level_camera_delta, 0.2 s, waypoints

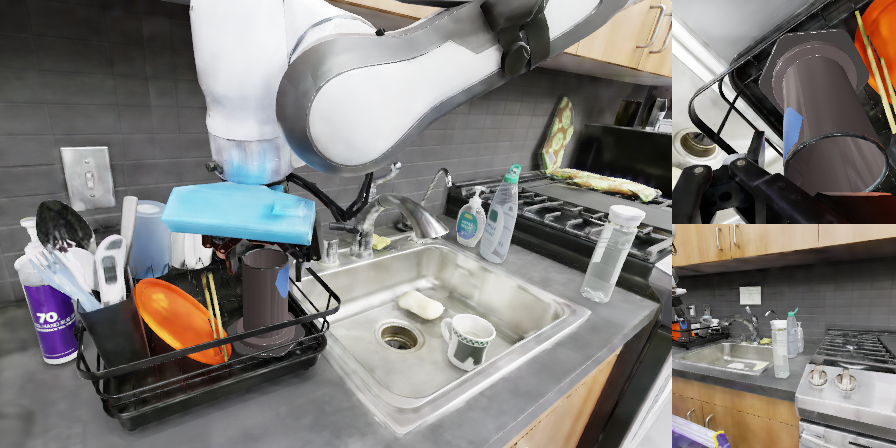R -75 253 436, 3 96 26, -99 0 10, 89. Camera 408, 3 37 93, 100 -8 0

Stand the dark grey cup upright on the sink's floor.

R499501500499500500460
